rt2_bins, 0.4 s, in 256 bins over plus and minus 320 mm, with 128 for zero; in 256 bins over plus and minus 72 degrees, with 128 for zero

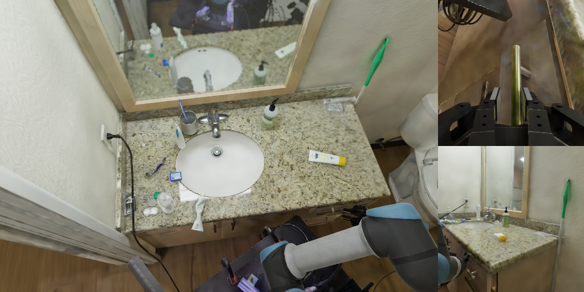R 491 63 -81, -36 78 -51, 38 62 68, 25. Camera -154 208 1213, 29 35 -89, 77 -64 0

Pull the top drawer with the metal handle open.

0 129 119 129 115 131 125 180
